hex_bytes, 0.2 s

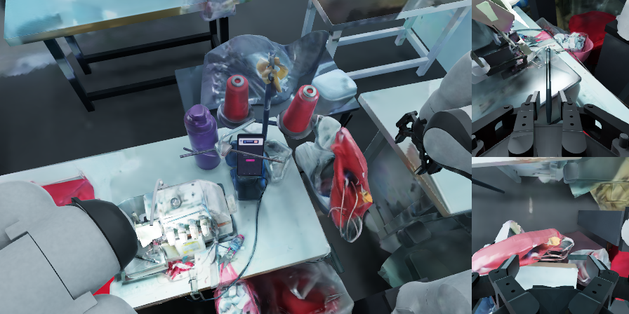R 430 728 410, 2 100 0, 30 0 -95, 85. L -338 930 227, 76 64 -11, -25 14 -96, 24. Camera 1048, 0 87 49, 100 0 0

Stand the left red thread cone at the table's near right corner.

800800800800800800000800800800800800800B6F
